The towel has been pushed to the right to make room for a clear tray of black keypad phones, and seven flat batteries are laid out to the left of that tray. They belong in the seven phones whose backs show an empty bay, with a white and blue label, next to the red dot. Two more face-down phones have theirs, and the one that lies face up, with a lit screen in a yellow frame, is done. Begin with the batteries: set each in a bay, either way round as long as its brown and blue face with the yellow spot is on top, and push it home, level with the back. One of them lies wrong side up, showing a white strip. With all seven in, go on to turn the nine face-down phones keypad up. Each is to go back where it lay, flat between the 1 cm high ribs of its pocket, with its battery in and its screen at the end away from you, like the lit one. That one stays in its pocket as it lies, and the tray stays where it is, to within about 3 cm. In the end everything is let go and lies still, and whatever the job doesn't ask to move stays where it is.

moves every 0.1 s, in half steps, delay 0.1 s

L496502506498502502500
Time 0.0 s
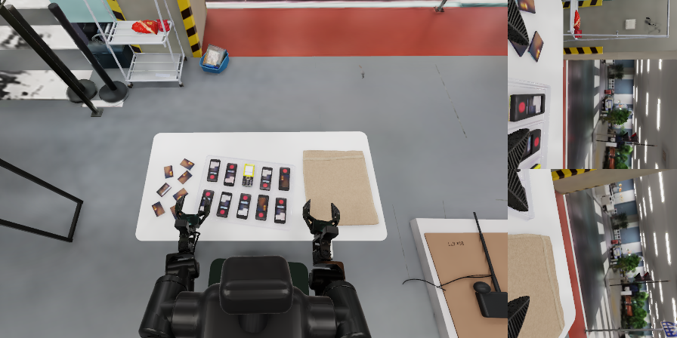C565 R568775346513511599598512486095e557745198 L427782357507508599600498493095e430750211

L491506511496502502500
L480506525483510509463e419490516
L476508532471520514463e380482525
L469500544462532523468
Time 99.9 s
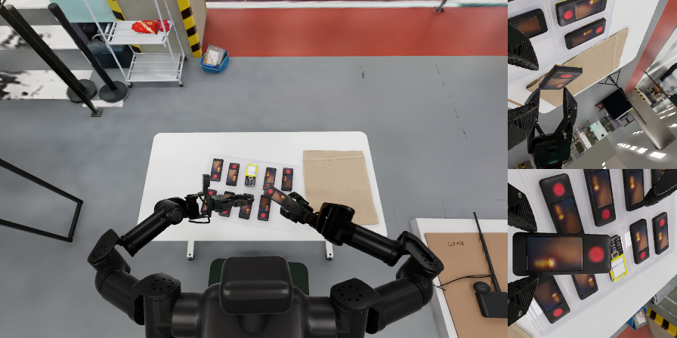C565 R527782344456571555546465582055e617707261 L494768341595526520532421447042e381718269

R510484523529432488500 L512504503
R511490521525440488500 L526508506
R507494517519454491500 L557514510
R509492519516466495500e496506502 L577520516
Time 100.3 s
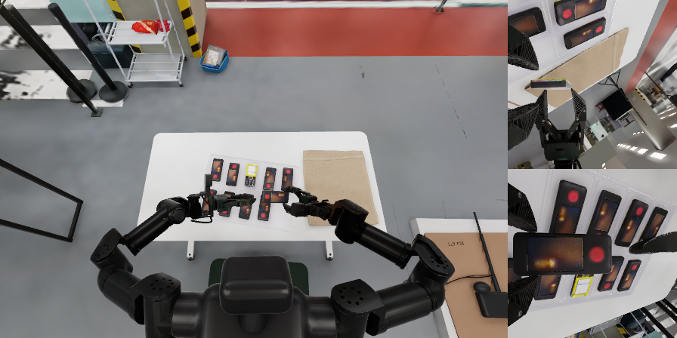C565 R528779347439566543503448585055e619702259 L499770342594526521533422447042e385721271

R503496510508482499500e496508500 L589520515
R502496506 L587520516
R496494502 L567514513
R496494502 L546508507
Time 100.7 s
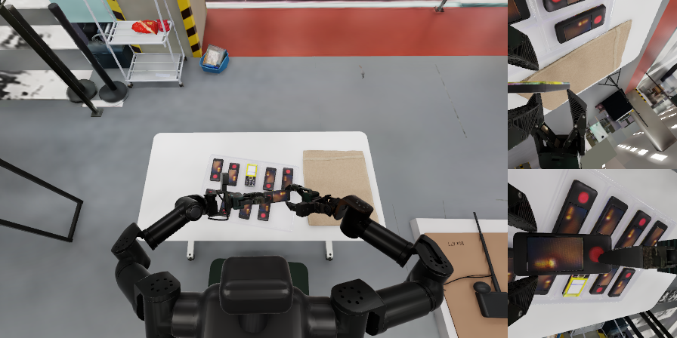C565 R529779348436566540496445584055e619703259 L515774345595526520532421447042e394727277

R496494502 L522506506500498500464
R496494502 L510502501498500500464
R496496502 L502502498498500500474
R496496500 L502500500500500500492
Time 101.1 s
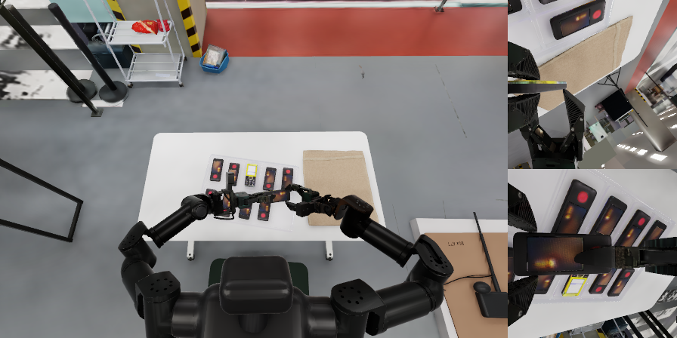C565 R528779349436565540496445583055e619703259 L517775346594526521533421448013e397729278

L502498498500500500494
L502498498500500500494
L502500498500500498494
hold
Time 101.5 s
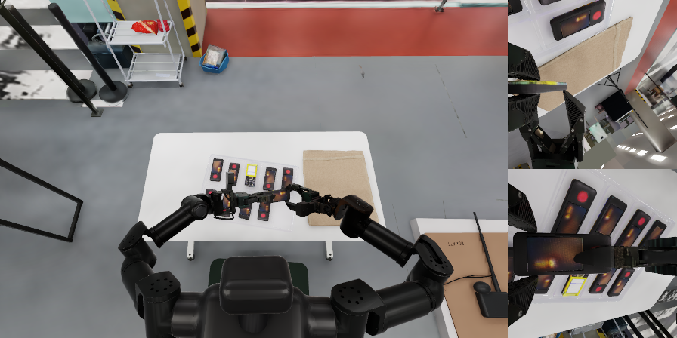C565 R528779349436565540496445583055e619703259 L517775346594526521533421448013e397729278

hold
hold
hold
R498498500500500500534
R498498500500500500534
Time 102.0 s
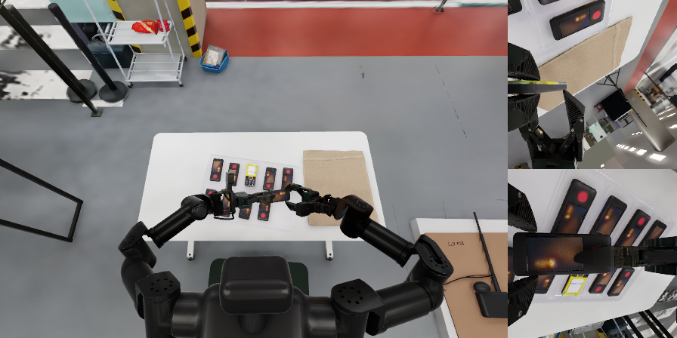C565 R528778348436565540496445583060e619703259 L517774346594525521533421448013e397729278

R504502502500500498527 L500500500514504503490
R506504502500500498511 L500500500528508506490
R506504502 L500498500557516512490
R504502500 L498498502585522518490
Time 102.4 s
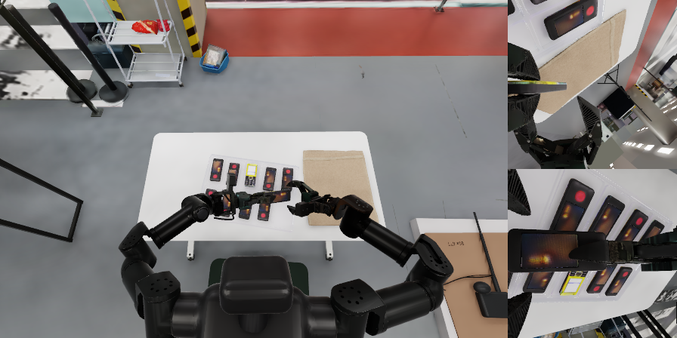C565 R528778349436565540496445583088e619703259 L518775346594525521532438428013e397729278

L498498498599528523490
L498500496607530524490
L498498500609530524490
L496506500606530526490
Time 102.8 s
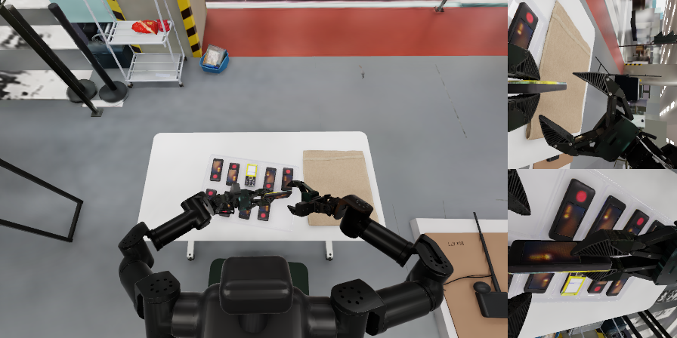C565 R528778349436565540496445583088e619703259 L518774345595525520517515403013e396728278

L496502504607530524490
L498502506607528524490
L495502508609528524490
L498496506609530524490
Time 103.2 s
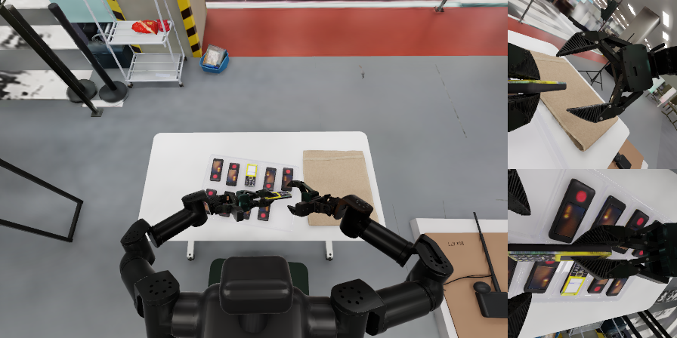C565 R528778349436565540496445583088e619703259 L518775345594526520489583445013e397726281

L497496508609530524490
L498492506609530522490
L498492506597526519490
L498492502583524518490
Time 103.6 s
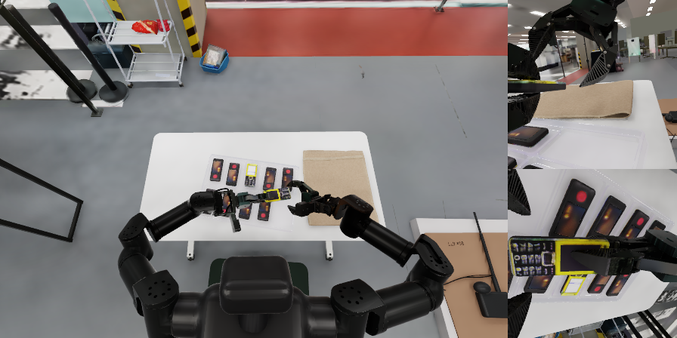C565 R528778349436565540496445583088e619703259 L518775346594526521469592523013e396723284

L500496500557516512490
L498496502534508506490e496502494
L498498502516504503490
L498496504
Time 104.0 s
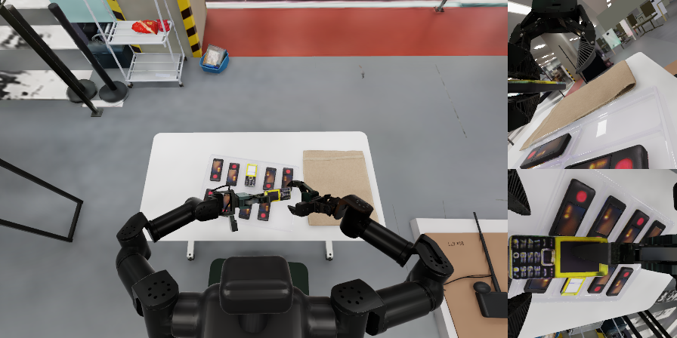C565 R528778349436565540496445583088e619703259 L518775345594526520467579552013e395722284

L498496504
L498498504
L498498504
L498498504
L498500504
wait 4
R502500506500500500490
R503498510500500500490
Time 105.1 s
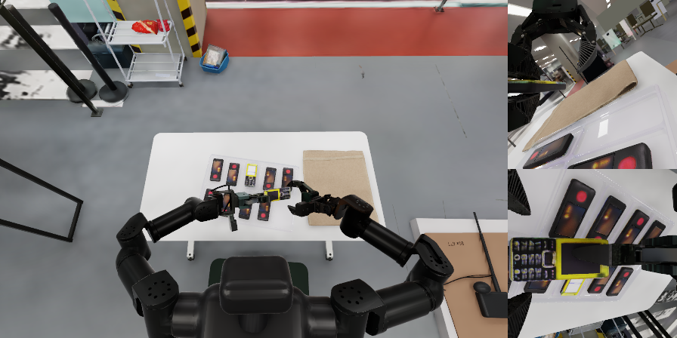C565 R528778349436566540496445583087e619703259 L517775346594526520467579552013e395722284

R503498512502500500492
R499498508
R500498506500502500469
R498498504500500500469
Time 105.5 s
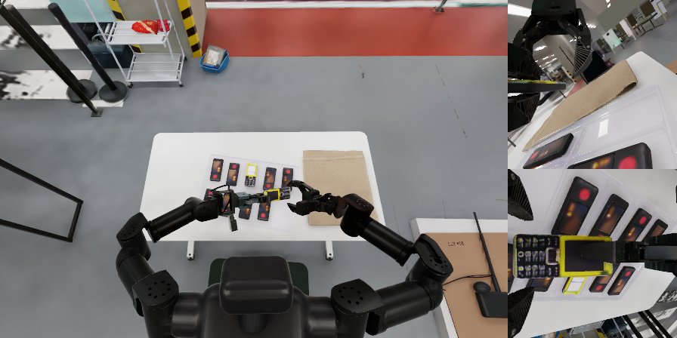C565 R529779350437566541496445583074e619703259 L517775346594526520467579552013e395722284

R496496502500500500475
R498498502500500500490
R496500500500500502494
R496498500500500502494
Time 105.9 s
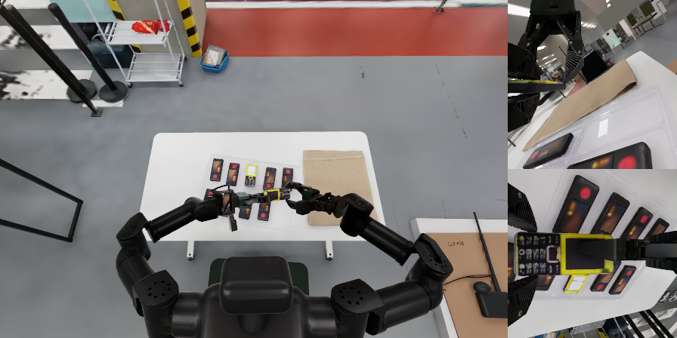C565 R529778350437566541496445583055e619703260 L517775346594526520467579552013e395722284

R498498500500500500494 L500498500500500500529
R498500500500500500504 L500498500500500500529
L476494492500500500524
L453490487500500500510
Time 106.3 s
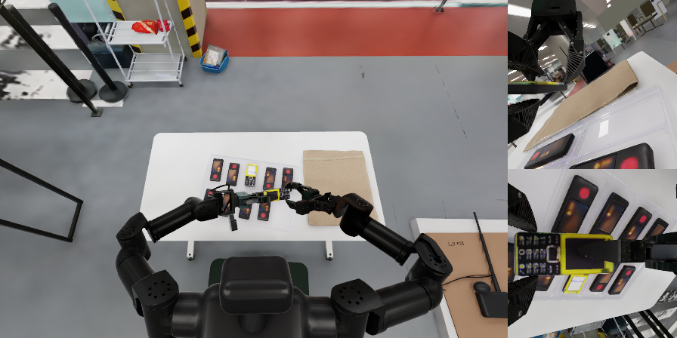C565 R529778350436566541496445583055e619703260 L516774345595525520468579553038e393720282

R500500498 L411482481
R501502492 L386476474
R501504486496514502500 L399482481
R501508480490528503500 L429490485
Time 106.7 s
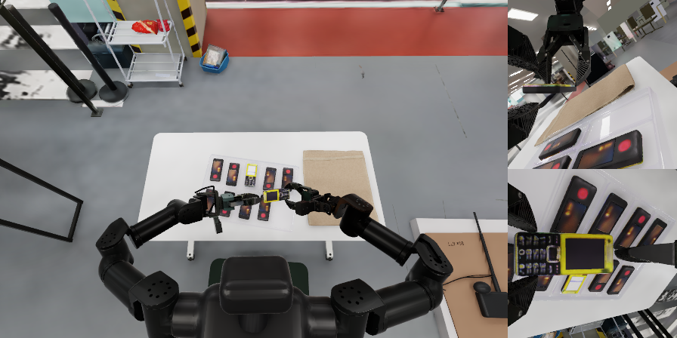C565 R529778350438566543500445584055e619703259 L497768342594525521467578553041e383714276

R494510469481544509500 L467496488
R492510467475558510500 L486504493
R491512457471568510500 L499506492
R487512457471576512500 L498506494
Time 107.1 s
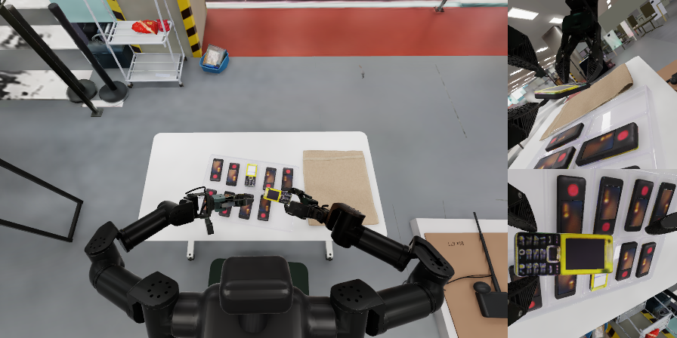C565 R530782344456571555541462583055e618706258 L493767341594525521467578553041e379711273

R485514463473572514500 L498506496
R490510475481548509500e464566503 L498504496
R496514478481548509500e456572495 L498504496
R501514482483542507500 L500504498
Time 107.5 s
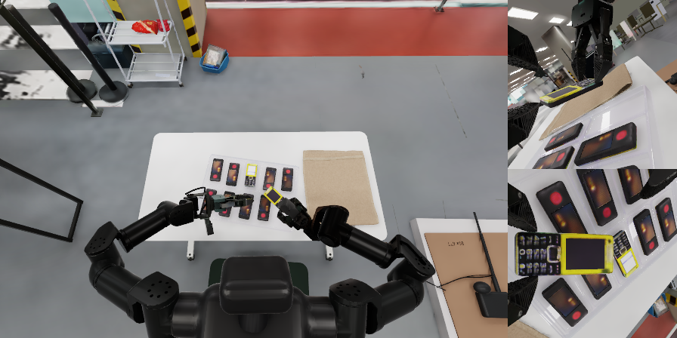C565 R528784337476578558577478560055e610719260 L493768341594526521467579552041e379711273

R496530472477552510500
R502542468469578512500
R493556459465580515500
R496556468469574512500
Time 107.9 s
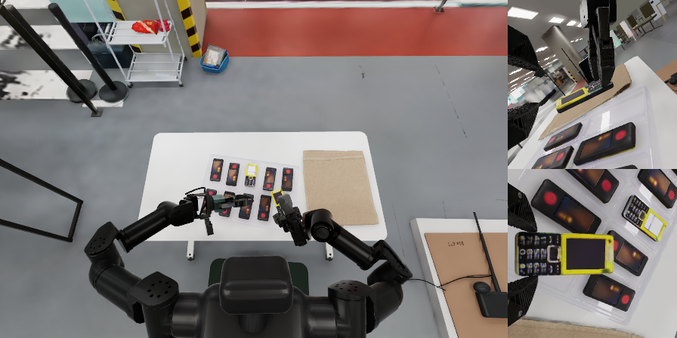C565 R528792331496587549598494520055e599733258 L493768341594526521467579552041e379711273

R498552476475560510500
R495548480479548509500
R501542488488528505500
R499538492494512504500e498502500
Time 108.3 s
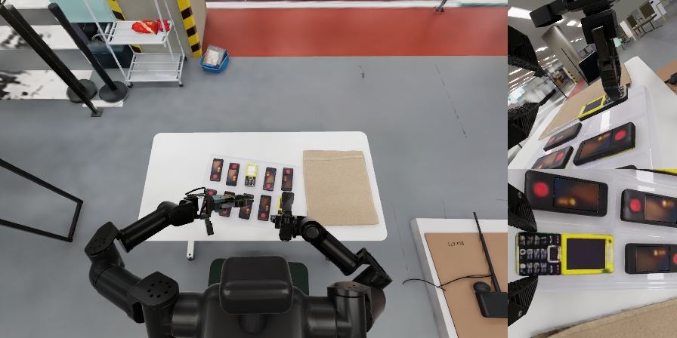C565 R527801327505593535599500485055e590741255 L493768341594526521467579552041e379711273

R502530496e508494505
R502524498
R502518498
R502514498
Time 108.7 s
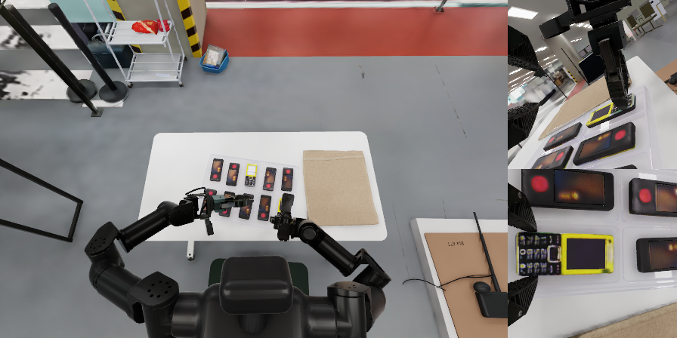C565 R527806327506594534598500483055e590741255 L493768341594526521467579552041e379711273

R500510498
R500506498e509490509
R500504498500498500514e511488511
R502502500500498498509
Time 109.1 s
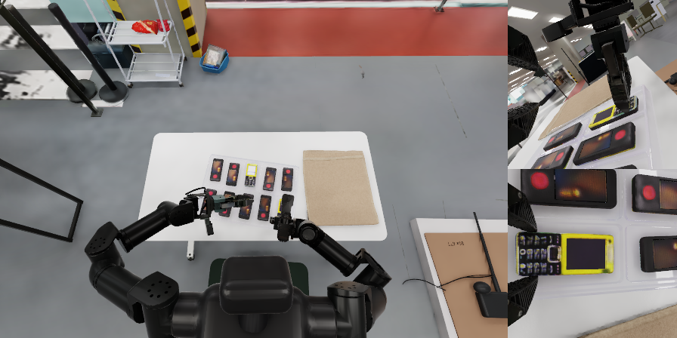C565 R527807326506594534598500483056e591741255 L493768341594526521467579552041e379711273

R500500500500500500506
hold
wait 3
R500484502 L505500514
R500468504 L510500529
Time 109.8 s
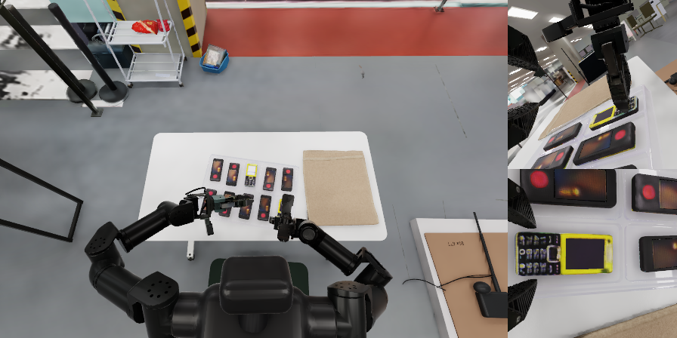C565 R527807326506594533599500483063e591739257 L494769341594526520467579552041e381712275

R506444531 L522492554
R510432553502498500500 L529490572
R517442595e505460575 L525488566
R521464622e495454590 L518488549
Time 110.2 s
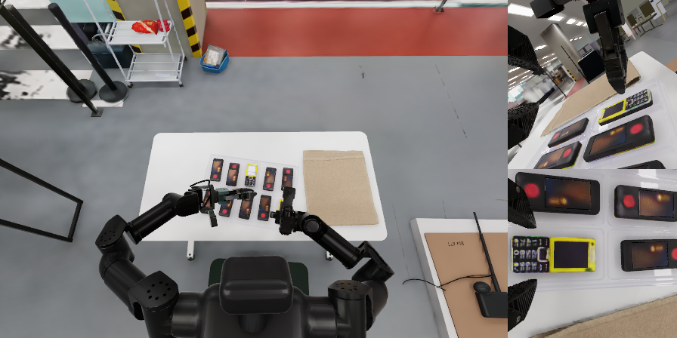C565 R528796335504594533599501484063e591736264 L498769352594526520467579552041e386714280

R530486635502500496500 L508492525
R527502630 L503492510
R524516612 L500494504
R523522600500500498500 L502494504
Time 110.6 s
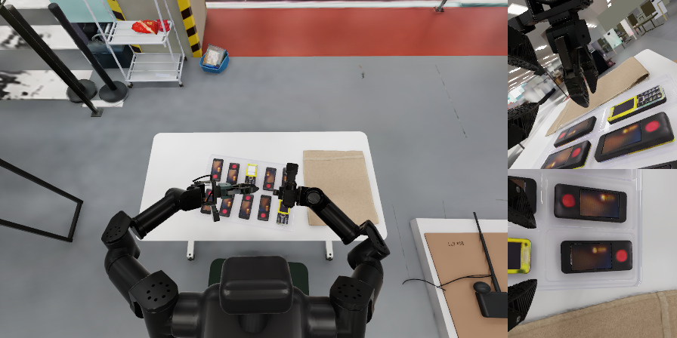C565 R533796361505594534599501485063e587729279 L499769355594526520467579552041e389715283

R516526561 L502494504
R512526533 L500494504
R503518510 L500496502
R500506502
